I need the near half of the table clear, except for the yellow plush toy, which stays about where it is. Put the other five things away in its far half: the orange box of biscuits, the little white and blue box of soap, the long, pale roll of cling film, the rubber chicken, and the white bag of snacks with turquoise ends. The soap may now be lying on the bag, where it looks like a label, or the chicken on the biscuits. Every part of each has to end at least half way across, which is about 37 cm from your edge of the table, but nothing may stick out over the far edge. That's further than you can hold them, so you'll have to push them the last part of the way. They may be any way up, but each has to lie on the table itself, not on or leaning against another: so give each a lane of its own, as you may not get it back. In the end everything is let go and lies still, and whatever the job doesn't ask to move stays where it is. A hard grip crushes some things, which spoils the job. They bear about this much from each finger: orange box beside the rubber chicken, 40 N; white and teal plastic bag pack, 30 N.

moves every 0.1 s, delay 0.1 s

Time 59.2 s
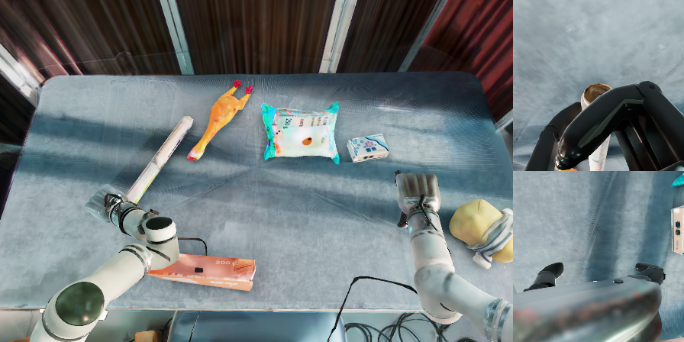C563 R580686323501600508511492599099e599606239 L409708334516593534409500542035e434623258

L502508499
L503505499499501500540
L503503499499501500540
L503503499499501499540
L502503499499501499525
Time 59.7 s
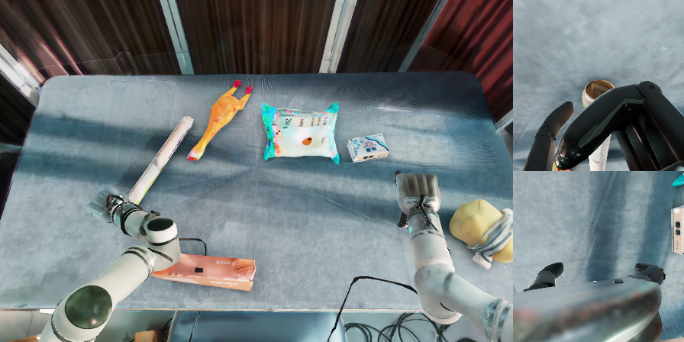C563 R580686323501600508511492599099e599606239 L409710334516593534410500543067e435625257

L501502499500500500516
L500501499500500500508
L501501499
hold
hold
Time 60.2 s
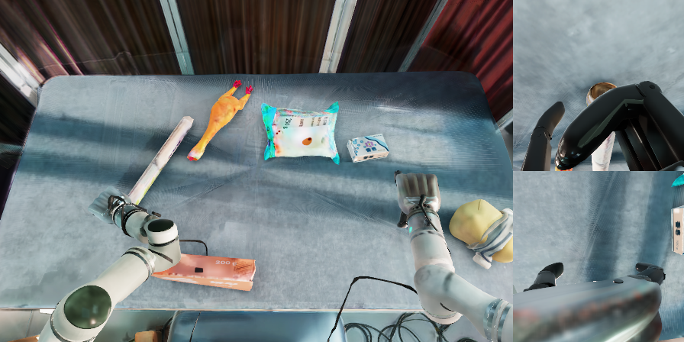C563 R580686323501600508511492599099e599606239 L410710334516593533410501543080e434624257

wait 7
L500494500
L500488500
L499486500500502500510
L499489500500505500510
L497489494501510500516
